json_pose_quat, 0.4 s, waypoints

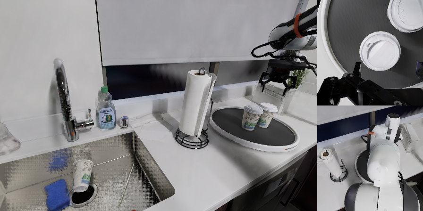R 610 -287 212, 0 0 -100, 86 52 0, 83. Camera 125 554 450, 85 -35 -40, -37 -93 5
{"arm": {"position": [0.610, -0.287, 0.212], "rotation": [0.001, -0.492, -0.870, 0.001], "gripper": 0.083}}

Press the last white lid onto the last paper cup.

{"done": true}
